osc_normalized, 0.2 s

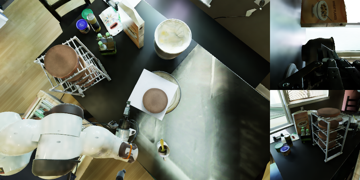R 398 -307 118, 93 38 0, 0 0 100, 3. Camera 430 -375 968, 7 9 -99, 54 -84 -4

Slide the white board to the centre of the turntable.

[0.043, -0.035, -0.001, 0.000, 0.000, 0.000, 1.00]
